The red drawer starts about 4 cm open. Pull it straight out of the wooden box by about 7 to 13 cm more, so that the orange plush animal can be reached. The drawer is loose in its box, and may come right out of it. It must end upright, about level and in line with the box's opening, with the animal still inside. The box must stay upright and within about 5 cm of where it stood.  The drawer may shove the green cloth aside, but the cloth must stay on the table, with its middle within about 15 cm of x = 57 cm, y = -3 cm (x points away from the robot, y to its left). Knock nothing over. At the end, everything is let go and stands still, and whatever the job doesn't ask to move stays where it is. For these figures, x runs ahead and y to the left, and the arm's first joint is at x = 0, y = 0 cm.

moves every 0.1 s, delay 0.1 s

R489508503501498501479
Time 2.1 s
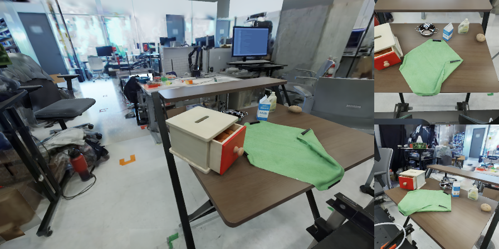C527 R601507308471568567592502538073

R478516506502496501479
R467525508502493502489
R463537508500493501509
R463544509499494500500
R474538508498497500500
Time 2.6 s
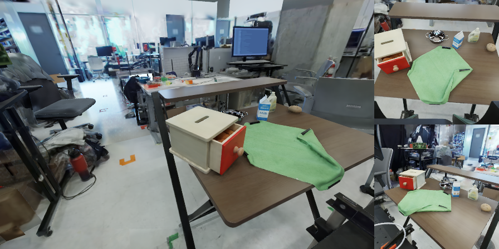C527 R589510310462563568588502547052

R474537508499497500500
R472536510500497500500
R466541510500495500500
R474539506498496499500
R475539505499496499500
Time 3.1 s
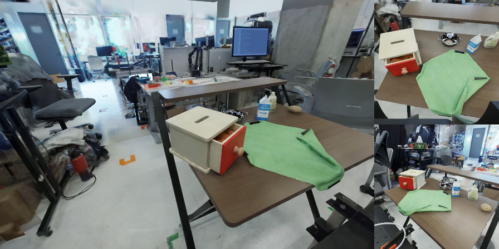C527 R578519313456561566584502554052

R473538506500496500500
R466542507500495501500
R475540504499496499500
R476541504499496499500
R473539504500496500500
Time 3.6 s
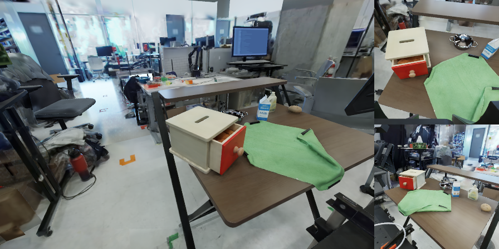C527 R567527316450558565580503559052

R466543506500494500500
R475540501498495499500
R476540502499495499500
R473537504500494500500
R465541506501493500500
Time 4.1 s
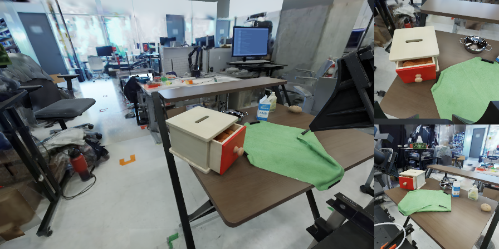C527 R556535320445555564577503564052

R473537502499494499500
R471531505501493500500
R470522509503492502500
R466521512504492502500
R469524507502491501500
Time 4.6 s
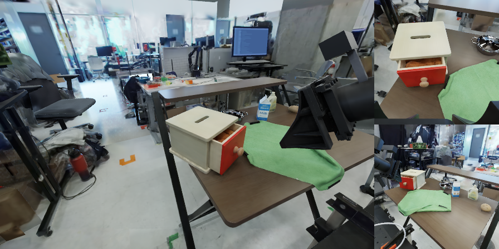C527 R547546323442553562574502568052

R476523501500492500500
R481521500500493500500
R483520501500494500500
R484520501500494499500
R485521499499494499500
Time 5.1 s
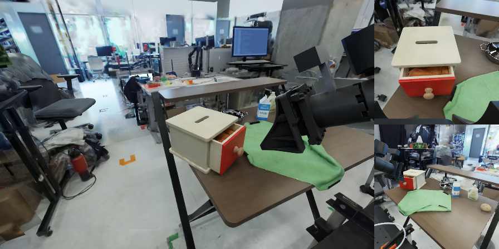C527 R540549326439551561571501571052

R487522498498494498500
R488522497498494498500
R488522497498494498500
R489522496498494498500
R491521495498494498500
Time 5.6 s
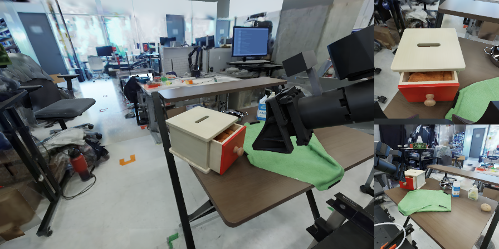C527 R538550328437550560569501572052

R492520494498495498500
R494519493498495498500
R494519493498496498500
R495519493497496498500
R495520493497496498500
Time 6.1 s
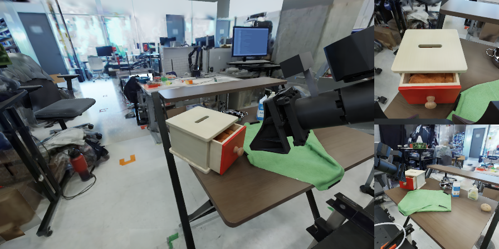C527 R536551328436549559568501573052

R497518493497496497500
R498511495498497498500
R499503497
hold
hold
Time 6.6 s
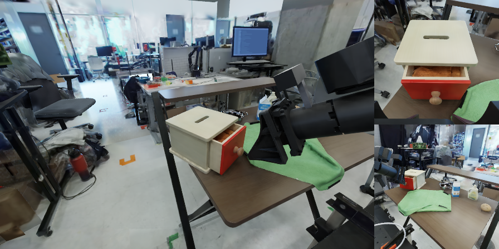C527 R535556326435552555565501576052

hold
R498502502500501500493
R496504504500501500493
R492507508
R490511510
R493511508
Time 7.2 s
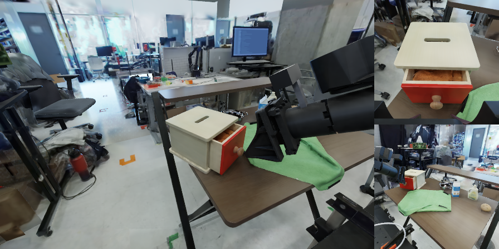C527 R533556328434551556565501576045

R495510506
R496509505
R495508506
R496509505
R497510505
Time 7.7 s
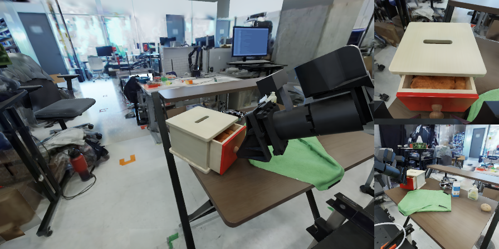C527 R530558331434551555565501576045

R497510505
R497509505
R499507503
R502507501499502499500
R503507500498503498500
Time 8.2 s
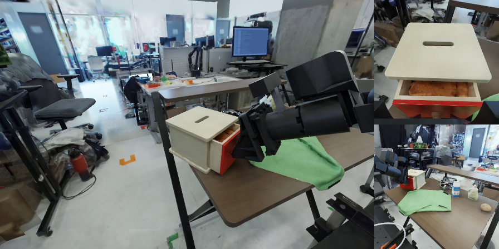C527 R528559332434550555565501576045

R503507500498503498500
R503507500498503498500
R504507500498503498500
R505508500498502498500
R505507499498502498500
R504505500
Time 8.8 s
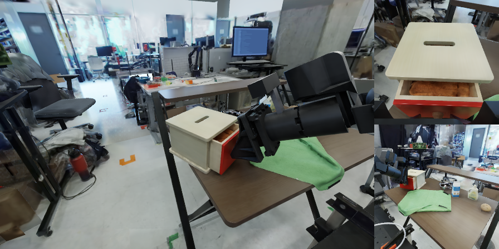C527 R528560332434551555565501576045

R503503500
R502501501
hold
hold
hold
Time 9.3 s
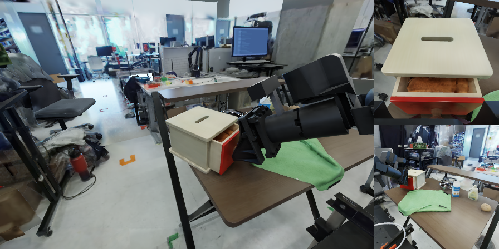C527 R528561332435552555566501575045

hold
R500499500501500501460
R500500500500500501460
R500500500500500500469
R500500500500500500481
